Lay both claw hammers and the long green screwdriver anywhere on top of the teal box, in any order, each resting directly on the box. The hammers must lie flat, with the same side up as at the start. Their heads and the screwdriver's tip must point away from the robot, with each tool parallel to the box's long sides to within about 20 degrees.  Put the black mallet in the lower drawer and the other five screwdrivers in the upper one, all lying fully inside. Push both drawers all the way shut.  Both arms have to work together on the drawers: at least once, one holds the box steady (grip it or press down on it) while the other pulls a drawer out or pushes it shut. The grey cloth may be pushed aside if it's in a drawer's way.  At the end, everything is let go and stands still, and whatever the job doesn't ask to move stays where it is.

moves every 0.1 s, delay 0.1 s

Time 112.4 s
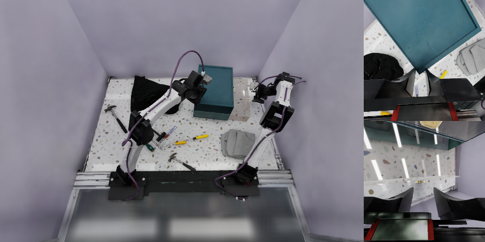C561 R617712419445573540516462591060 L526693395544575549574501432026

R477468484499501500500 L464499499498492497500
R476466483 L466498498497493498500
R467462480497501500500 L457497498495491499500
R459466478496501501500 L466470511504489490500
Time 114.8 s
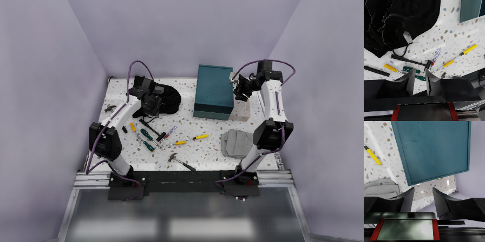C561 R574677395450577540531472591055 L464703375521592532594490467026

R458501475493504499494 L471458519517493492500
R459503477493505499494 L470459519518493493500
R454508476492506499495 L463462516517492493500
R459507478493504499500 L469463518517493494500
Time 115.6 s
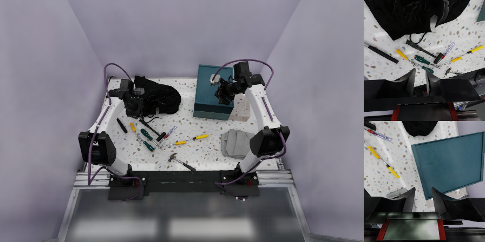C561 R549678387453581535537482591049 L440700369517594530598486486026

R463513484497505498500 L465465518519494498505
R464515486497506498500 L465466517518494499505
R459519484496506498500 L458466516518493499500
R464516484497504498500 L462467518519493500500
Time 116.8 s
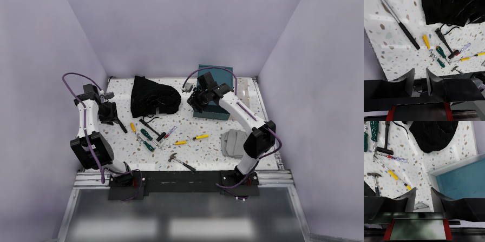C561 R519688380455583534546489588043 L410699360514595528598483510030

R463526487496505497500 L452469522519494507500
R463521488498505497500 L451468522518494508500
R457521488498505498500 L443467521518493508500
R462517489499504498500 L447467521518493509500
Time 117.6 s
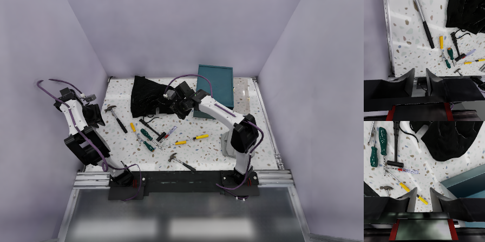C561 R497699376459586530552495585038 L393698356511596527596482522030

R462518485498504498500 L482468528519500510500
R463518486499505498500 L481468528519500510500
R457518486499506498500 L482471526518500510500
R464517484499504497500 L484476522516500509500
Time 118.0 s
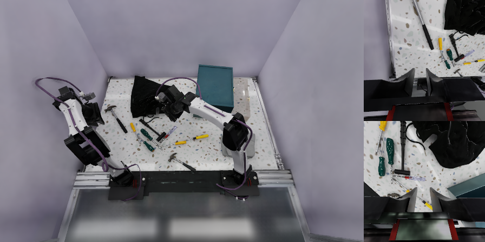C561 R484704374460587529556498583038 L392695359510594533596483520030

R464519482498504496500 L487483517512499507500
R465519482498504496500 L489489513508499506500
R462520483498505496500 L491496510505499504500
R469521480497504495500 L494501506
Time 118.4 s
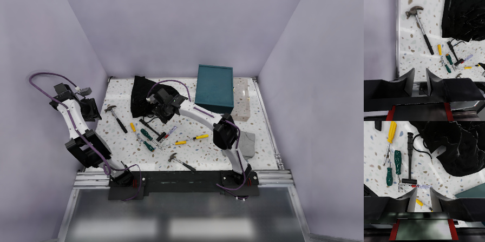C561 R474707373459586529558500581038 L389691362505591542597486519030

R475522478497503493494 L497502502
R481519479497503493494 L499503499
R483515481498503494500 L501504498
R486515481498502494500 L501504497
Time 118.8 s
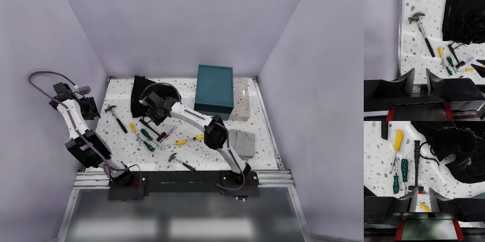C561 R463711372460587528561502579033 L388690364503590544598488519030

R489515480498501493500 L501504497
R491514481499501493500 L501504497
R492514481499501493500 L501504497
R494514481499501493500 L501504497
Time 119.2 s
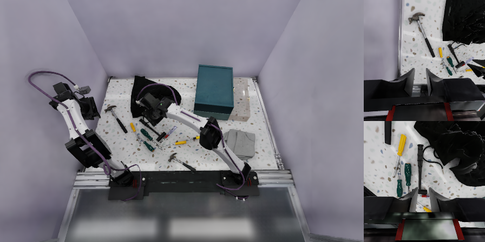C561 R460713371461588528563503578033 L388690364503590544598488519030

R493513481499500493500 L501504497
R494513481500500493500 L501503497
R496512482500500493500 L501502498
R499512481500499493500 L500501498
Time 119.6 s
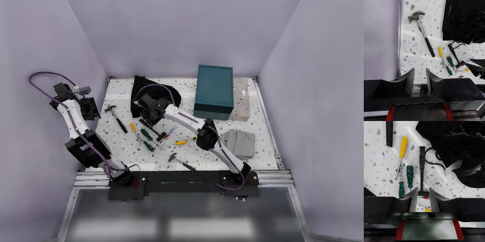C561 R457714370461588528564504577033 L388691364503590544597488519030

R500510483500499494500
R501509484500499494500
R501509484500499494500
R500509484500499494500
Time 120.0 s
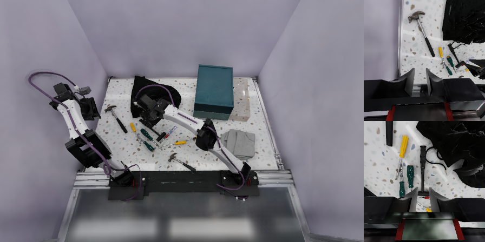C561 R457715370462588528564503577033 L388691364503590544597488519030

R500509485500499495500
R500508490500499496500
R502505496
R504504502
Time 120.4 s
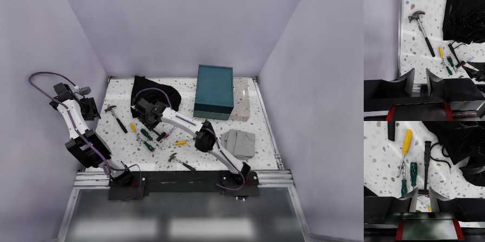C561 R456716365465589527562501578033 L388691364503590543597488519030

R504504503
R503503503
R502502501
hold
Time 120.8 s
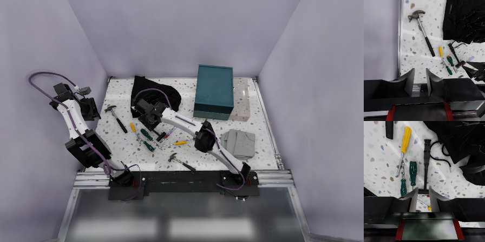C561 R457717365466590527563500578033 L388691363503590543597488519030

hold
hold
R498497501
R498497501
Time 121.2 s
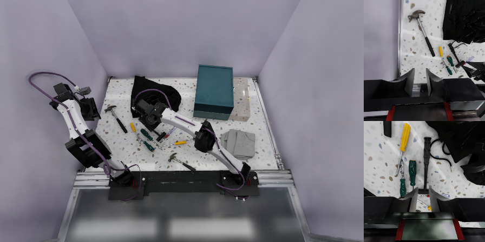C561 R457717365467590527563500578033 L388691363503590543597488519030

R498497501
R498497501
R498497501
R498497501
R498510503501501501500
R497520505
R498528506500502501500
R497516507501502502500
R494509509502503504500
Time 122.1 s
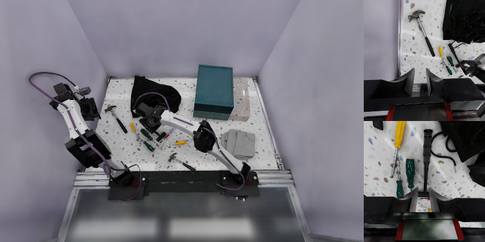C561 R458726364469592525563499578033 L388691363503590543597488519030

R494507510503503504500
R497512508502503503500
R500513507501502502500
R500510508502502502500
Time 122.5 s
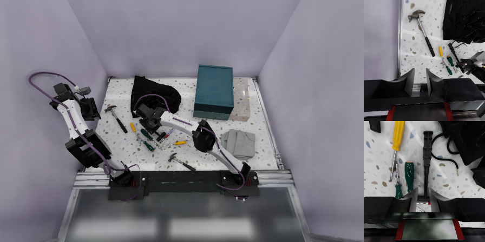C561 R457730365468591526564500577033 L388691363503590543597488519030

R498506509502502502500
R498504508502502502500
R498505507502502502500
R499507507502502501500
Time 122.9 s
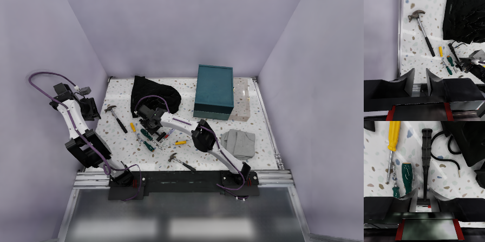C561 R456731366467590527564501577033 L388691363503590543597488519030

R501507506
R502506505
R502506505
R503506504
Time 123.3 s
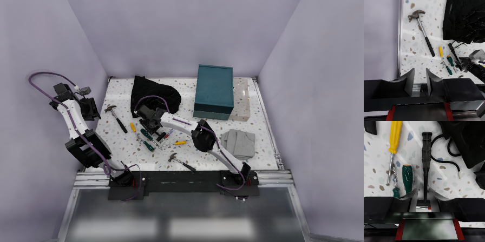C561 R455731367466590528564501576033 L388691363503590543597488519030

R503506504
R503506504
R503505503
R502504503
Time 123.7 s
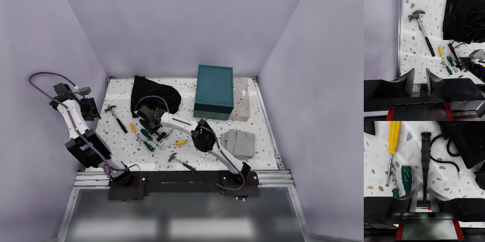C561 R456732367466590529565500576033 L388691363503590543597488519030

R501503501
hold
hold
hold
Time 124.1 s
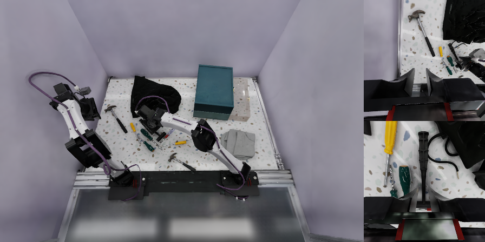C561 R456732368467590529566500575033 L388691363503590543597488519030

hold
hold
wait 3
R500502499499500500490
R500505500499500501490
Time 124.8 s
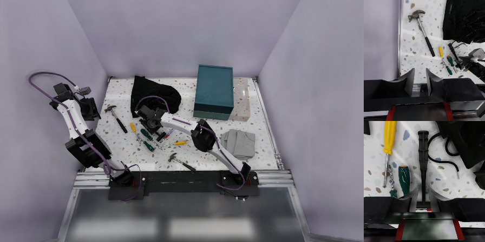C561 R456733368467590529566500575031 L388691363503590543597488519030

R499505500499500501470
R500504500500500500477
R499501500500500501486
R499500500500500501490
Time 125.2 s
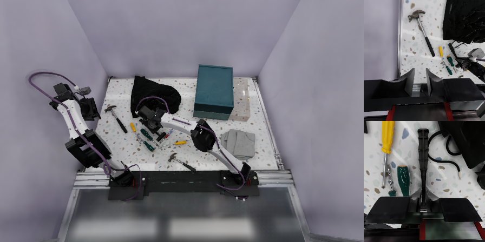C561 R456734368467590529566500575011 L388691363503590543597488519030

R499500500500500501490
R499500500500500501490
R500494499
R500487499
R502473498
R503458497
R504442495
R504429495
R504441495
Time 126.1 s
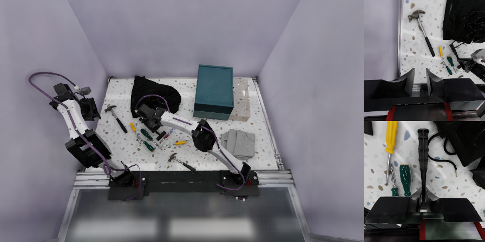C561 R456728368467590529566500575011 L388691363503590543597488519030

R508462493
R511485491497499496490
R511492491497499496490
R507490494
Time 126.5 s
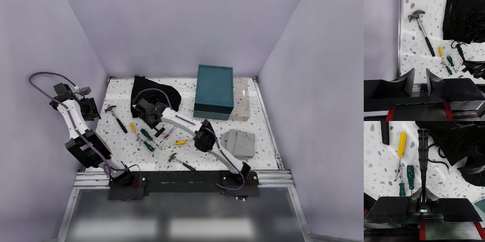C561 R457718368466589530566500575011 L388691363503590543597488519030

R504490496
R503490496
R501489498
R498489499
